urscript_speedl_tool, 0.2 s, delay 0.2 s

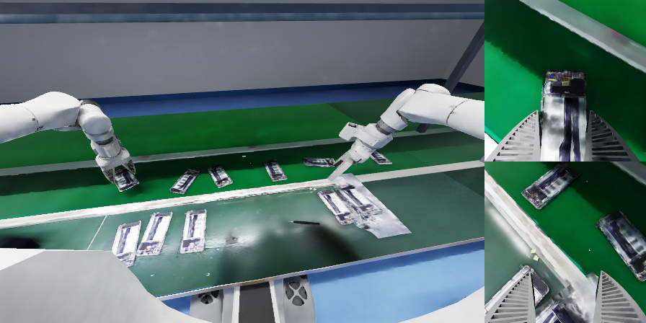R 389 492 594, -32 92 21, 55 0 84, 100. L -529 504 591, -26 92 28, 72 -1 69, 72. Base. Camera 572, -1 59 81, 100 1 0

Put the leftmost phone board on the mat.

speedl(in_tool([0.000, 0.000, 0.000, 0.00, 0.00, 0.00]), a=5) # right
rq_move(41) # right
speedl(in_tool([-0.002, 0.009, -0.008, -0.02, 0.00, 0.02]), a=5) # left
rq_move(117) # left
set_base([0.000, 0.000, 0.00])
